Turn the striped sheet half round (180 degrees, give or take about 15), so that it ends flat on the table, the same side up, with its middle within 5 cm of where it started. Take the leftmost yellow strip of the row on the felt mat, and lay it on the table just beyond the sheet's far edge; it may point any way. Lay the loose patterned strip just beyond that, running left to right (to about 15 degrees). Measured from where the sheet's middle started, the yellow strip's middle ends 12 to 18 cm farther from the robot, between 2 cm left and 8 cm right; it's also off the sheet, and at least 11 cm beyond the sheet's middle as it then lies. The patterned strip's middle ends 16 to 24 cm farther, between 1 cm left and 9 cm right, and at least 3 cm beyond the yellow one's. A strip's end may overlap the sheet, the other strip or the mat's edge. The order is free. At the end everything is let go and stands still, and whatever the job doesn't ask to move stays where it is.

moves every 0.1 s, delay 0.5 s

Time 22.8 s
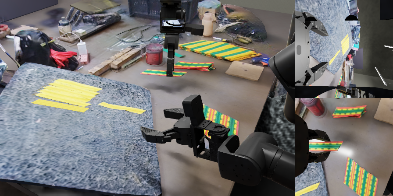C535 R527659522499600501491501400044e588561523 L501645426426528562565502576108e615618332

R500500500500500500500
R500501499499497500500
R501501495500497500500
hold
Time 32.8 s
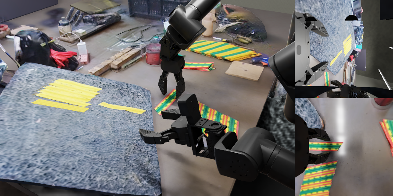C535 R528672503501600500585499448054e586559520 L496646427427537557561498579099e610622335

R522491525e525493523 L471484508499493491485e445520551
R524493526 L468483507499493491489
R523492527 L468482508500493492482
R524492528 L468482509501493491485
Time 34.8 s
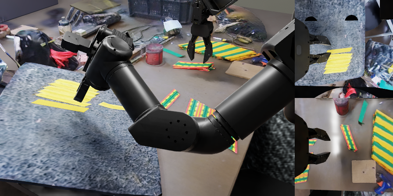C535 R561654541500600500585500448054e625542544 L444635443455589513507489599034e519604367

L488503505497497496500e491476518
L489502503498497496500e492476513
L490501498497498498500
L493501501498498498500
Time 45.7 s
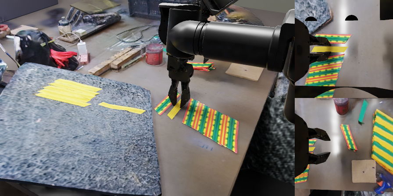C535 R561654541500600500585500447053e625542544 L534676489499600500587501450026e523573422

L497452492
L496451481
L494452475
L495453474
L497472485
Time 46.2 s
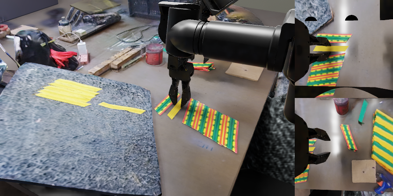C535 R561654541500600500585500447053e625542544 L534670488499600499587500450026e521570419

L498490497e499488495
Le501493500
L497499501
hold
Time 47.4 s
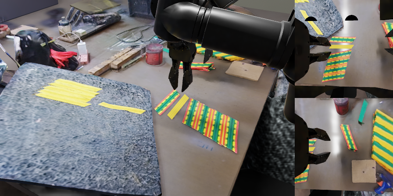C535 R561654541500600500585500447053e625542544 L532649477499600500587501450026e515556409

hold
hold
hold
hold
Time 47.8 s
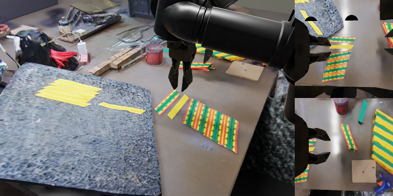C535 R561654541500600500585500447053e625542544 L532649477499600500587501450026e515556409

hold
hold
hold
hold
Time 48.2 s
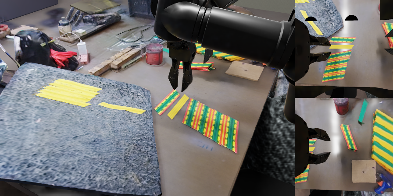C535 R561654541500600500585500447053e625542544 L532649477499600500587501450026e515556409

done
